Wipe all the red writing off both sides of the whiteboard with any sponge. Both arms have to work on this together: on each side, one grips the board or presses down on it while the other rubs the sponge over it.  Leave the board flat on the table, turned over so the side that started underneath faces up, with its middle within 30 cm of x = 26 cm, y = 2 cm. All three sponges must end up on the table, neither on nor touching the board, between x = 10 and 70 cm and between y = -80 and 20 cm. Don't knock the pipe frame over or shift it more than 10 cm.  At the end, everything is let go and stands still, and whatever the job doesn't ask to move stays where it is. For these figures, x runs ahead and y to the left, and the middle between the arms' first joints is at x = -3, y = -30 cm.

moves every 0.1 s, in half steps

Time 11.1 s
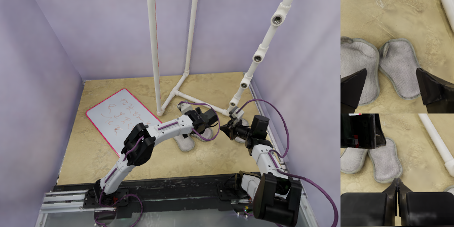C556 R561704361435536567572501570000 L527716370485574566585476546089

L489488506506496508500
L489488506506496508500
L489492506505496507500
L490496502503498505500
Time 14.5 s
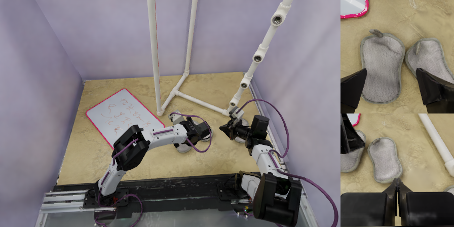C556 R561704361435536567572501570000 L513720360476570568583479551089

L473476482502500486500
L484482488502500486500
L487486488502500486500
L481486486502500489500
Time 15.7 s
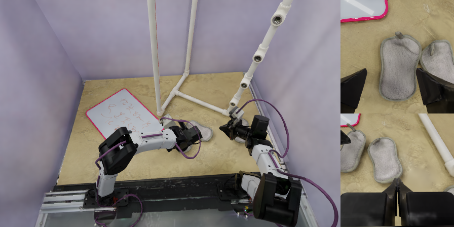C556 R561704361435536567572501570000 L506719355478569569582475551089

L501482496501502490500
L500484494500502492500
L500484494500502492500
L503490497
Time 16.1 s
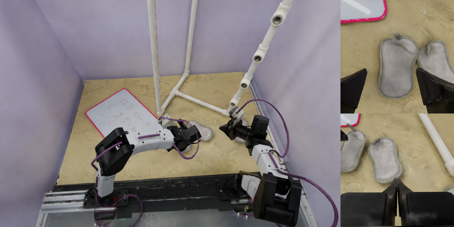C556 R561704361434536567572501570000 L506716355481569570581471551089

L501502496
L500510497
L497510497
L499506499
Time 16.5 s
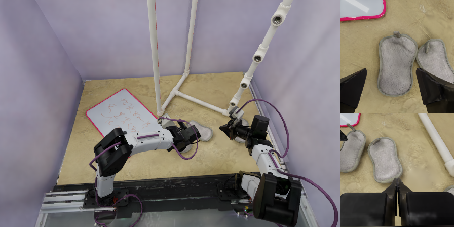C556 R561704361434536567572501570000 L506717355483570569581470551089

L499504499
L499504499
L497504500
L499504501
L499504501
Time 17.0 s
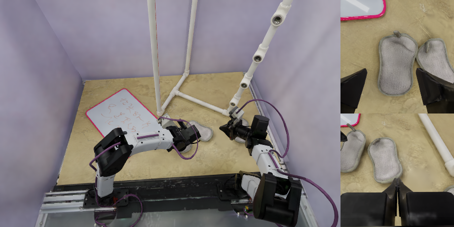C556 R561704361434536567572501570000 L506717354483570569581470551089

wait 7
L504508501501502501500
L509512502501506501500
L510514504501508501500
L512518505500510503500
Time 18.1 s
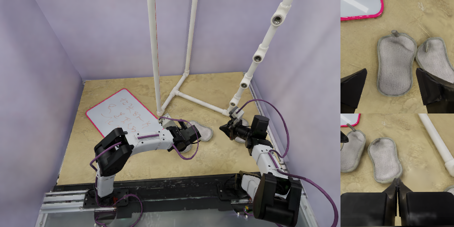C556 R561704361434536567572501570000 L507717355484570570582470549089

L513518504499512501500
L516518503499512501500
L510522501500510500500
L508524500500506500500
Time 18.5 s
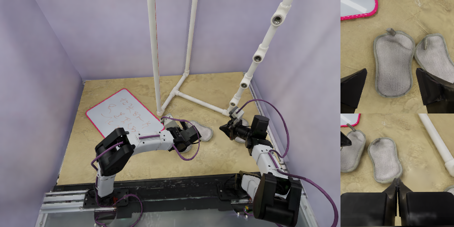C556 R561704361434536567572501570000 L508719355487569571585471544089

L504524498
L506524500
L504524501
L503524500
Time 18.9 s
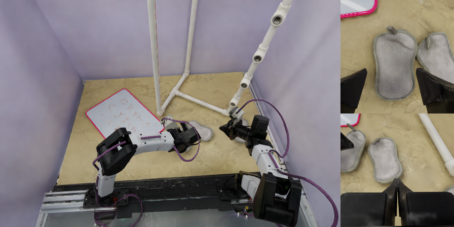C556 R561704361434536567572501570000 L509722355487569571585471544089

L501524499
L503524497
L503522500
L501524499
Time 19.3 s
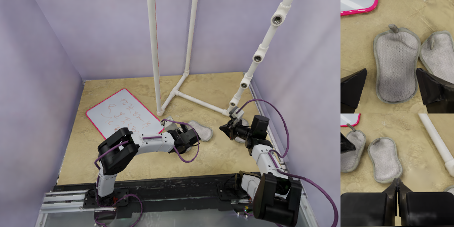C556 R561704361434536567572501570000 L509725355487569571585471544089

L498524496
L497524495
L497524495
L497522495
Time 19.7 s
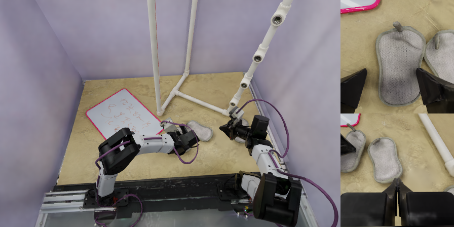C556 R561704361434536567572501570000 L508727355487569571585471543089

L497524495
L500500500500500500500
L500500500
hold
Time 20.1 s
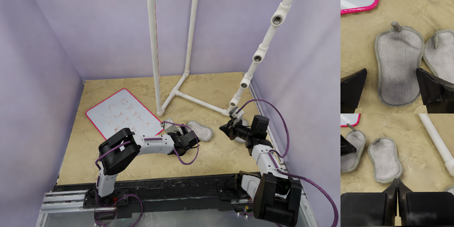C556 R561704361434536567572501570000 L508727355487568572586471542089

hold
L504494498
L507486498493498496500
L510486501493498496500
L514488505494498495500
L519492512
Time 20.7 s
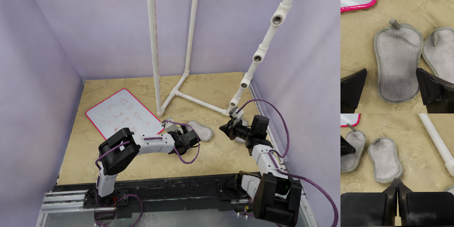C556 R561704361434536567572501570000 L509726354488570570586472542089

L521498513
L519502514497496500500
L515502513497496503500
L509500511494496513500
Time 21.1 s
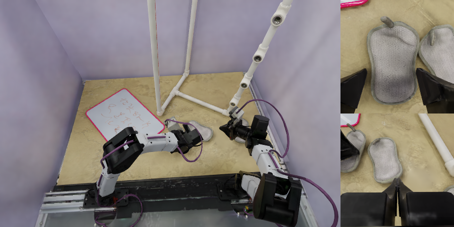C556 R561704361434536567572501570000 L512727355487571569587475543089

L500502506488496522500
L499502504486496528500
L493504502485496532500
L492506500483496534500
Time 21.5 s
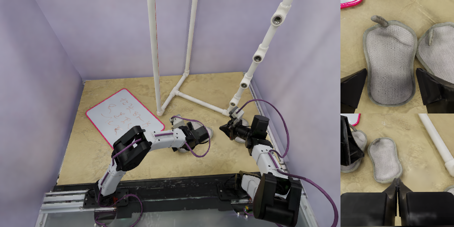C556 R561704361434536567572501570000 L514728357479573565589487544089

L492504500485496532500
L494502500489496525500
L494500500494498516500
L497496503496496510500
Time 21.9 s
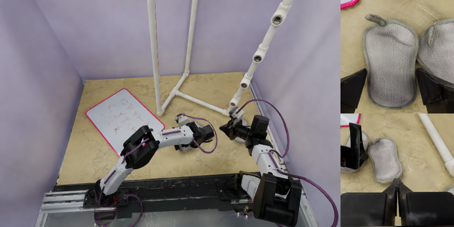C556 R561704361434536567572501570000 L515730357471574561590499544089

L505494507
L509494508
L503496505
L497496503
